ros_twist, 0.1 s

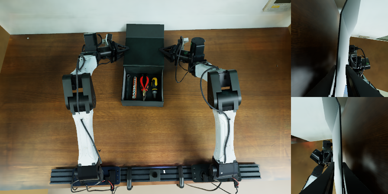R 580 -56 75, 43 87 -22, -17 -17 -97, 15. L 594 125 74, 32 -91 -28, 17 -24 96, 18. Camera 23 35 914, 35 0 -94, -3 -100 -1

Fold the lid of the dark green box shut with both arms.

right_twist: {linear: {x: -0.004, y: 0.001, z: 0.054}, angular: {x: -0.04, y: -0.64, z: 0.34}}
right_gripper: {position: 0.009}
left_twist: {linear: {x: -0.009, y: 0.001, z: 0.059}, angular: {x: 0.07, y: -0.60, z: -0.27}}
left_gripper: {position: 0.012}
